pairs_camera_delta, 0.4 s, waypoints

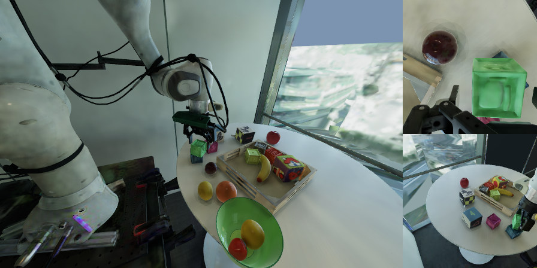R -9 54 601, -2 88 48, -89 -23 40, 88. Camera 427, 2 -88 -48

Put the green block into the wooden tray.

position x=-3 y=+5 z=-2 rotation rx=+0.2 ry=-0.7 rz=-0.3
